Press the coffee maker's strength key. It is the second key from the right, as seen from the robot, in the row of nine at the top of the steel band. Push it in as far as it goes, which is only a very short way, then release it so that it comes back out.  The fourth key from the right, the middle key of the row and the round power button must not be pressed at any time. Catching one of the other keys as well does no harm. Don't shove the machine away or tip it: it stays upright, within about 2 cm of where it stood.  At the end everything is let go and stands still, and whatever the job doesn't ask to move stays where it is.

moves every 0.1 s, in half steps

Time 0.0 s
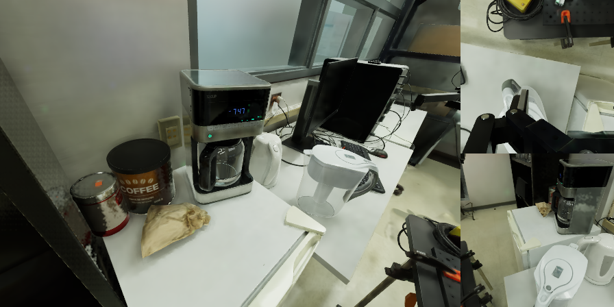C534 R631522344511598485438496422088e685449252

R473504498505504504460
R448510497511508506460
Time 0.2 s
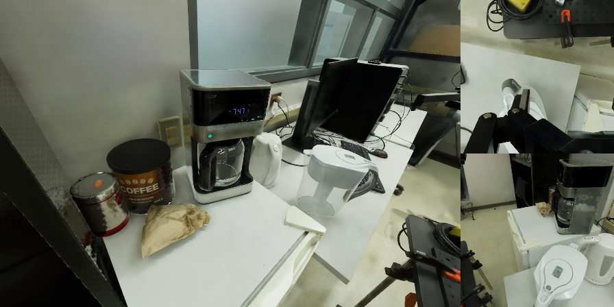C534 R630522344511598486437496422080e685449252

R420514495515512510460
R403518491517514513460
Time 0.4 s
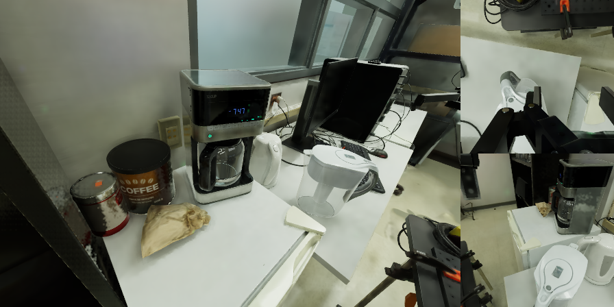C534 R624524344509599490436498423059e685449252

R399518490517514513460
R398518491518516515460
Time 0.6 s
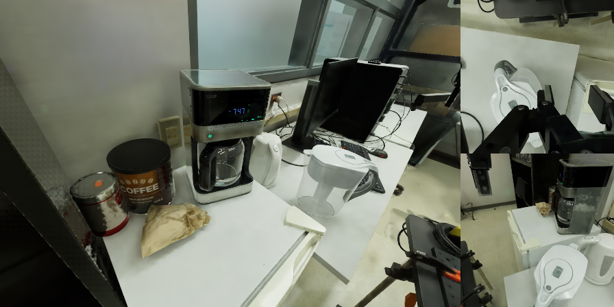C534 R617525343506600494434499425039e684449252

R400516492518516515460
R401516495518516515467
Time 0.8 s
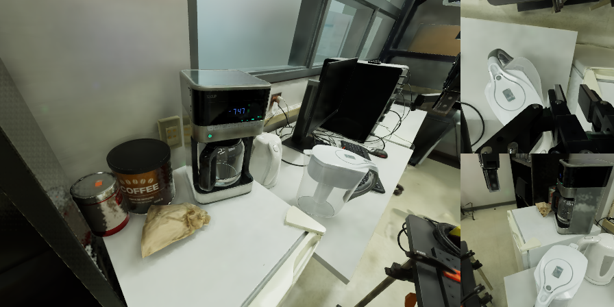C534 R609526343502600499431501427018e684449251

R401518495516516515478
R399518496516516515488
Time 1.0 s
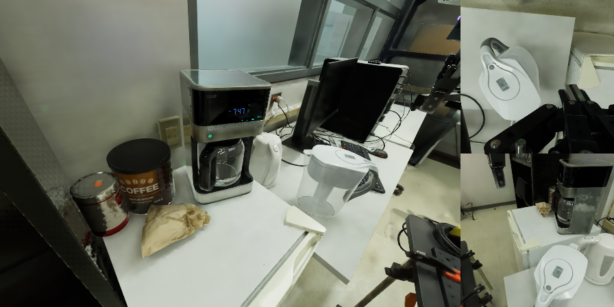C534 R602527343499600504429502430001e683449252

R401518497516516515500
R400518498516516515500
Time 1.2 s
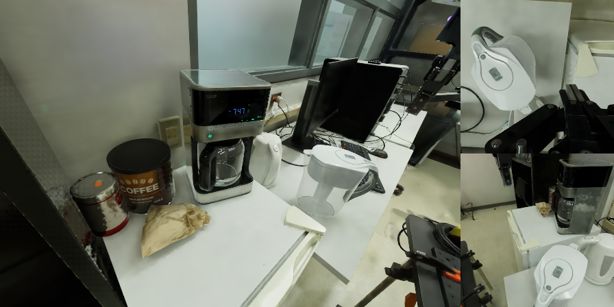C534 R595528343496600509427503432000e681448252

R400520498516518515500
R400520498516516515500
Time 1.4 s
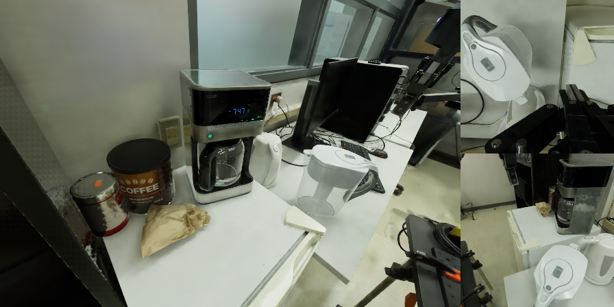C534 R587530343493599514424504435000e679447253

R400520498516516515500
R399518500516516515500
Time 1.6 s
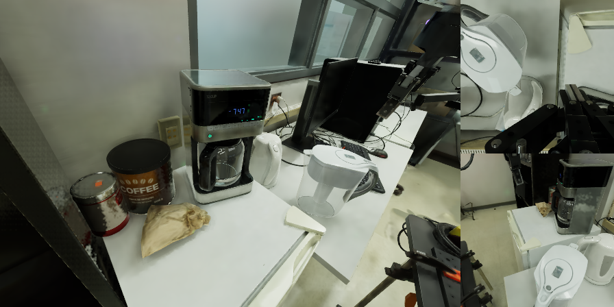C534 R580531343490598518422503438000e677447254

R401518503517516513500
R401518507517516513500
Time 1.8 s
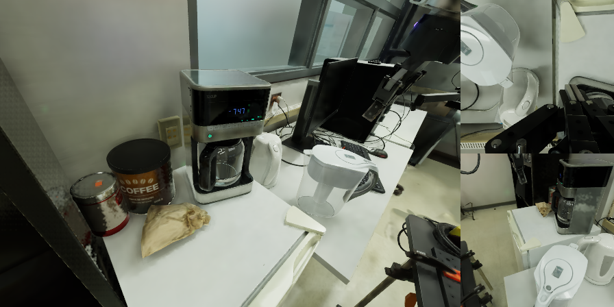C534 R572533342487597522420503441000e673446255

R403518512517516511500
R404516517519516512500
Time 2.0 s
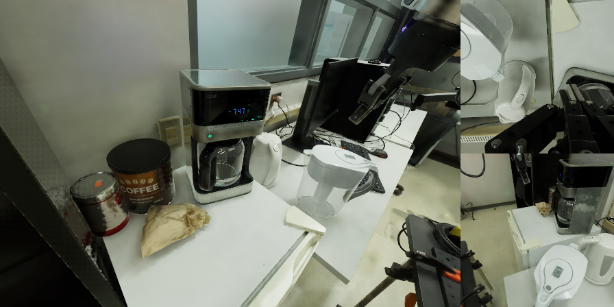C534 R565534341485595527418502444000e670445257

R402514523519516512500
R398512526519516512500
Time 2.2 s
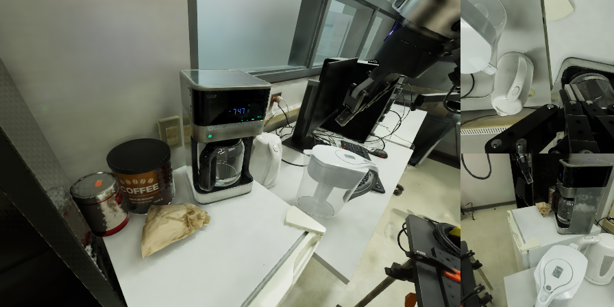C534 R558536342483593532416503447000e666445259

R398512527519516512500
R395512529519516512500
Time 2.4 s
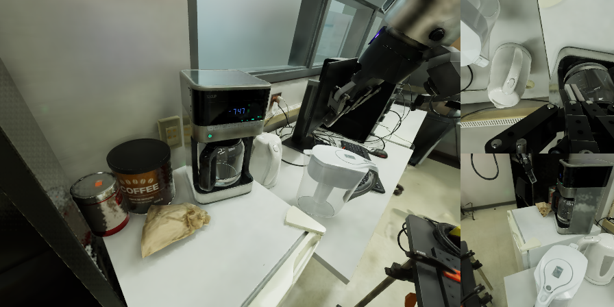C534 R551537343482591537414503450000e661444261

R394512530517516511500
R399512530517514513500
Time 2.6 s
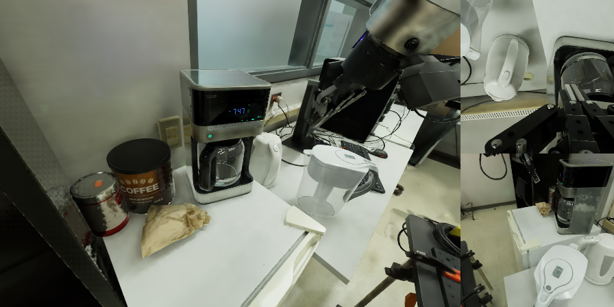C534 R545538344481589542412503453000e657444264

R421506528511512511500
R430506527509510510500
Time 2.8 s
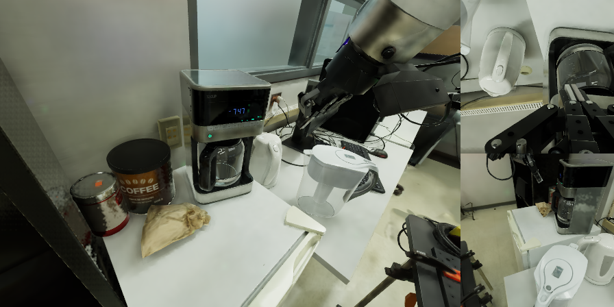C534 R539540345480587545411502455000e653445268

R439502526510508508500
R444500524510508508500
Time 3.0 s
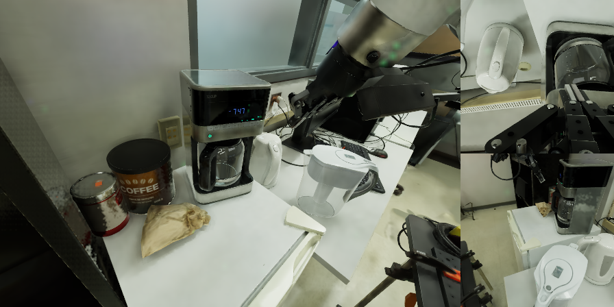C534 R536540346480586547410502457000e650445270

R449500521508506507500
R454498519506506507500
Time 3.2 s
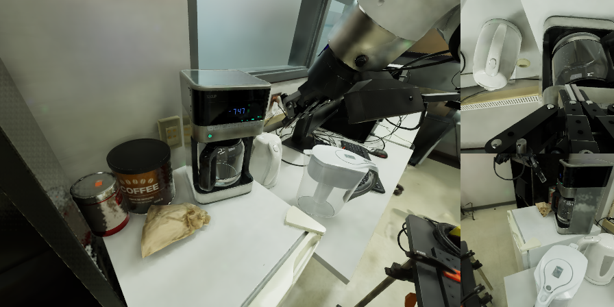C534 R533541347479585549409502458000e648445272

R464496516506504507500
R468496516505504504500
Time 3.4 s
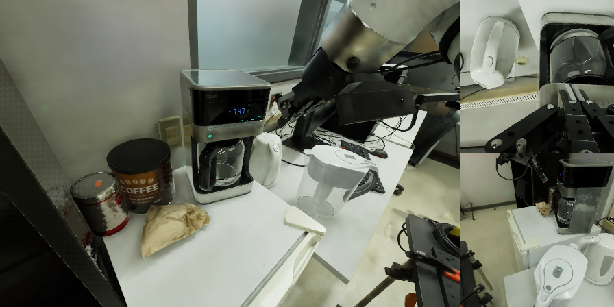C534 R531541347479584550409501459000e646446273

R473496515505504504500
R473496515505504504500
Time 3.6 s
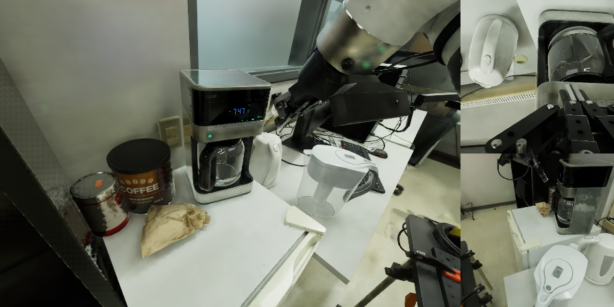C534 R529541348478583551409501460000e646446274

R473496515505504504500
R475498514505504504500
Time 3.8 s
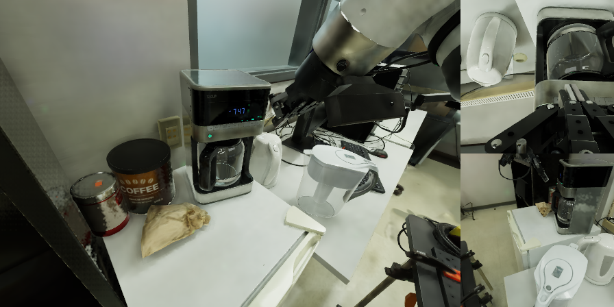C534 R528541348478583552408500460000e645446275

R481496512
R486496510
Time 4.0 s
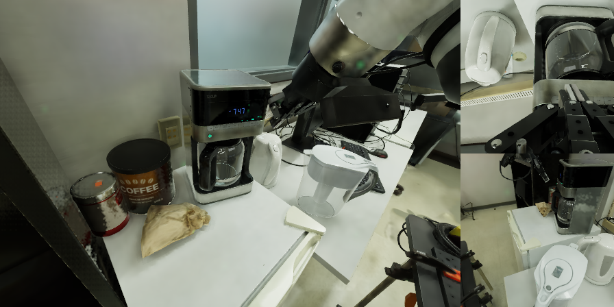C534 R527542348478582552408500461000e644446276

R490494509
R492492510
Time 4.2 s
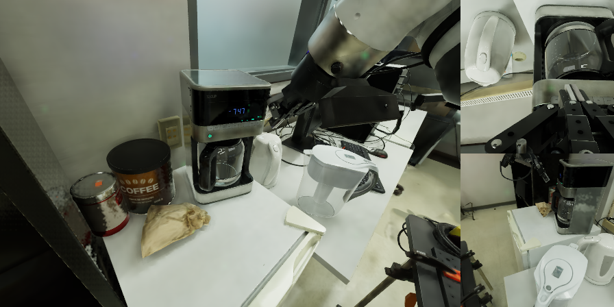C534 R527542349478582552408500461000e644447276

R492492510
R493492508
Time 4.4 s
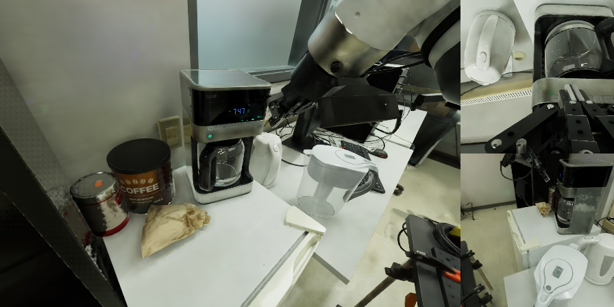C534 R526541349477582552408500461000e644447276

R495494507
R498498506
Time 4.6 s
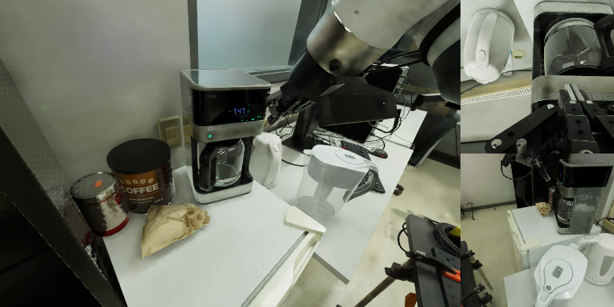C534 R526541349477582553408499461000e643447277

hold
hold
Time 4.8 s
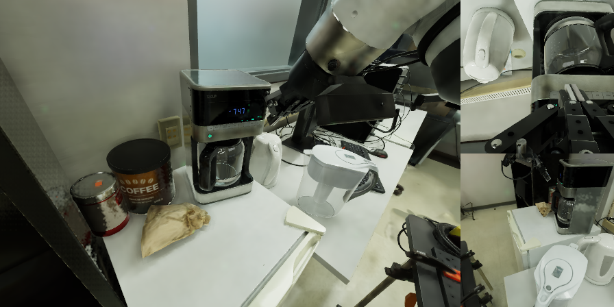C534 R525541350477582553408499461000e643447277

hold
hold
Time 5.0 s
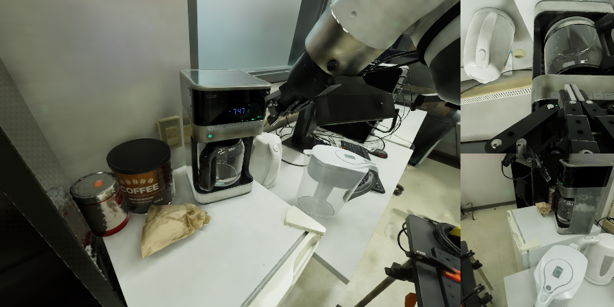C534 R525541350477582553408500461000e643447277

hold
hold
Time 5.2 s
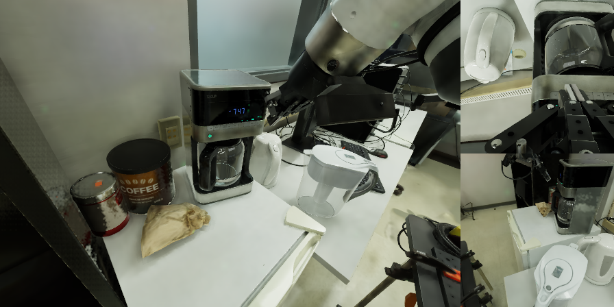C534 R526541350478582553408500461000e643447277

hold
R499504502
R500508506
R499510508
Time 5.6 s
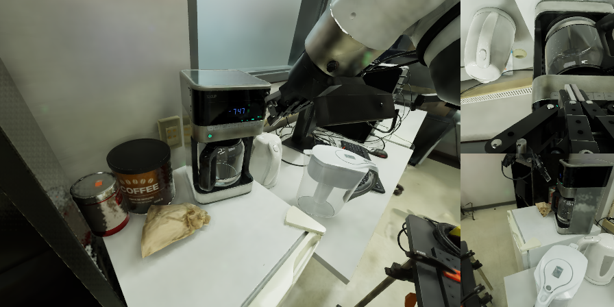C534 R526541350478582553408500461000e643447277

R498514512
R495514513
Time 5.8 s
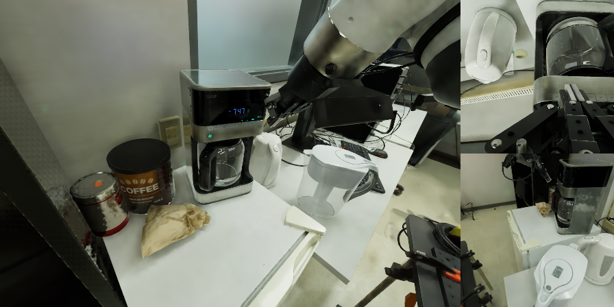C534 R526542351478582553408501462000e643447278

R493514512
R491514512
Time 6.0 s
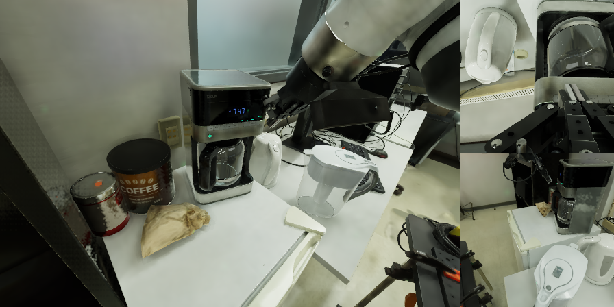C534 R526543351479582554408501462000e642447278

R491514514
R491512514
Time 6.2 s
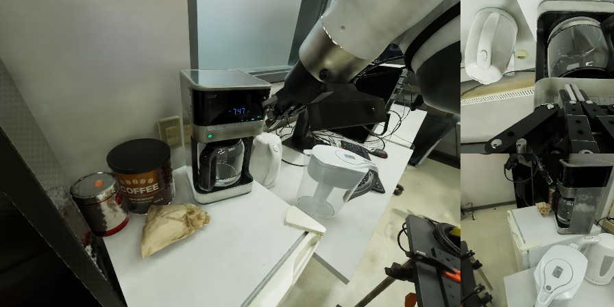C534 R526544352479582554407501462000e641448279

R491512514
R490514515
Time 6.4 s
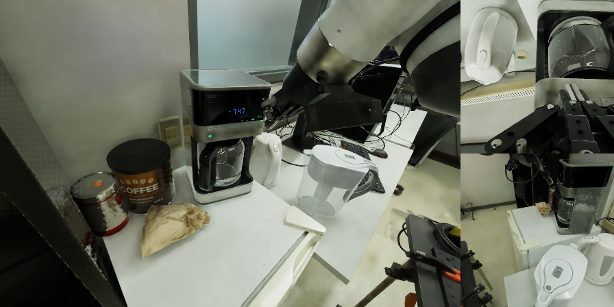C534 R525545353479582554407501462000e641448280

R491512514
R488512515
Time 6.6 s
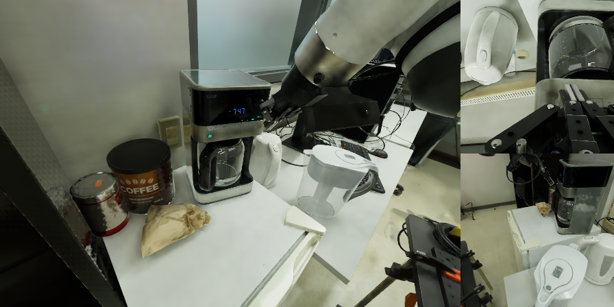C534 R525546354479582554407502462000e640448281

R485512516
R486512514
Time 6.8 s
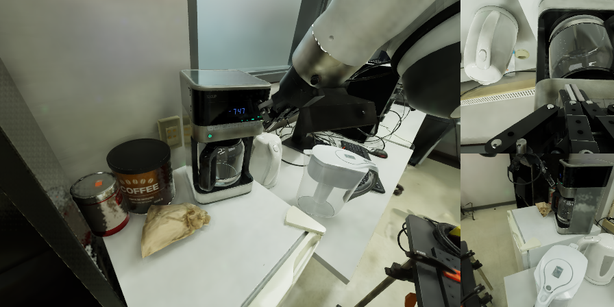C534 R525546355480582554407502462000e639449282

R486512514
R484512515
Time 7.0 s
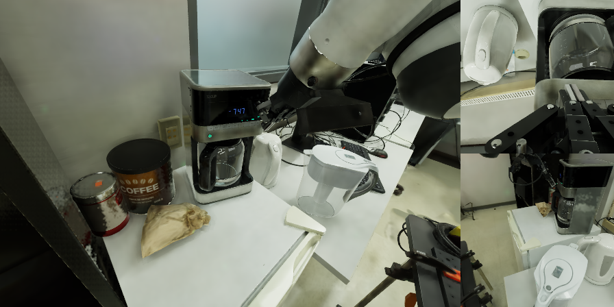C534 R524547356480582554407502462000e639449283

R484510513
R484510515
